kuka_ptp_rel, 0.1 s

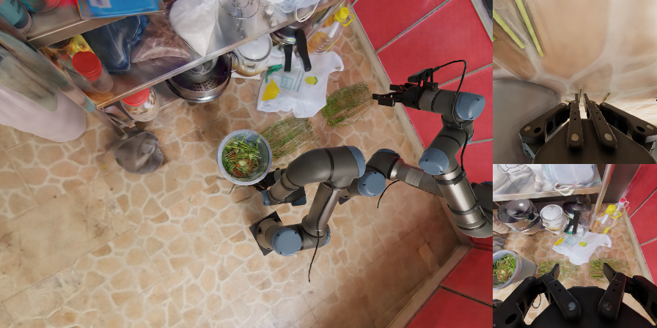R joints -73 -53 -111 -76 81 15, 374 -316 582, 51 0 -86, -2 -100 -1, 88. L joints -112 -135 -152 10 130 -283, 250 188 26, 15 63 -76, -97 22 0, 12. Camera 415 509 1404, -4 -25 -97, -47 -85 24

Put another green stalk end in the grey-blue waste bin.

L: PTP_REL {A1 0.11, A2 -0.63, A3 0.07, A4 0.60, A5 0.01, A6 0.13}
L: GRIP(12.0)
